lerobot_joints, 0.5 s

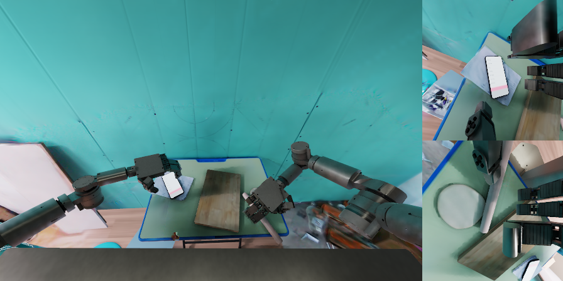R joints -51 81 -138 41 110 -97 51, 328 -220 64, 4 2 -100, 13 -99 -1, 48, tips -59 -63 139, -71 -119 138, -46 -135 136, -5 -90 64. L joints -116 -45 -40 88 -143 -29 -68, 445 219 124, -5 3 -100, 80 -60 -6, 91, tips -59 64 141, -78 163 130, -58 192 129, -11 105 33. Torso joints 36. Base. Camera 55 -2 716, 75 0 -66, 0 -100 0
{"right_j1.pos": -50.9, "right_j2.pos": 81.1, "right_j3.pos": -137.5, "right_j4.pos": 41.3, "right_j5.pos": 109.5, "right_j6.pos": -97.3, "right_j7.pos": 50.8, "right_grip.pos": 38, "right_thumb_x.pos": -59.1, "right_thumb_y.pos": -63.0, "right_thumb_z.pos": 138.9, "right_index_x.pos": -71.2, "right_index_y.pos": -119.1, "right_index_z.pos": 138.0, "right_middle_x.pos": -46.3, "right_middle_y.pos": -135.4, "right_middle_z.pos": 135.7, "right_ring_x.pos": -5.4, "right_ring_y.pos": -89.7, "right_ring_z.pos": 63.7, "left_j1.pos": -116.4, "left_j2.pos": -44.8, "left_j3.pos": -40.4, "left_j4.pos": 88.3, "left_j5.pos": -143.3, "left_j6.pos": -29.5, "left_j7.pos": -67.9, "left_grip.pos": 70, "left_thumb_x.pos": -58.9, "left_thumb_y.pos": 63.6, "left_thumb_z.pos": 140.9, "left_index_x.pos": -77.9, "left_index_y.pos": 163.1, "left_index_z.pos": 130.3, "left_middle_x.pos": -57.8, "left_middle_y.pos": 192.3, "left_middle_z.pos": 128.5, "left_ring_x.pos": -10.8, "left_ring_y.pos": 104.6, "left_ring_z.pos": 32.8, "t1.pos": 35.7, "forward.pos": 0.0, "left.pos": 0.0, "turn_left.pos": 0.0}

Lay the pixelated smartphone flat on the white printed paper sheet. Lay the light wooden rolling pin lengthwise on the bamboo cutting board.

{"right_j1.pos": -51.1, "right_j2.pos": 82.7, "right_j3.pos": -135.0, "right_j4.pos": 39.5, "right_j5.pos": 106.7, "right_j6.pos": -98.3, "right_j7.pos": 50.2, "right_grip.pos": 40, "right_thumb_x.pos": -59.1, "right_thumb_y.pos": -63.2, "right_thumb_z.pos": 138.7, "right_index_x.pos": -71.2, "right_index_y.pos": -119.1, "right_index_z.pos": 138.0, "right_middle_x.pos": -46.2, "right_middle_y.pos": -135.3, "right_middle_z.pos": 135.6, "right_ring_x.pos": -5.4, "right_ring_y.pos": -89.7, "right_ring_z.pos": 63.8, "left_j1.pos": -116.5, "left_j2.pos": -44.6, "left_j3.pos": -40.2, "left_j4.pos": 88.4, "left_j5.pos": -143.2, "left_j6.pos": -29.3, "left_j7.pos": -68.3, "left_grip.pos": 71, "left_thumb_x.pos": -58.7, "left_thumb_y.pos": 64.0, "left_thumb_z.pos": 140.6, "left_index_x.pos": -77.6, "left_index_y.pos": 162.6, "left_index_z.pos": 130.3, "left_middle_x.pos": -57.4, "left_middle_y.pos": 191.7, "left_middle_z.pos": 128.6, "left_ring_x.pos": -11.0, "left_ring_y.pos": 104.6, "left_ring_z.pos": 32.2, "t1.pos": 35.7, "forward.pos": 0.0, "left.pos": 0.0, "turn_left.pos": 0.0}
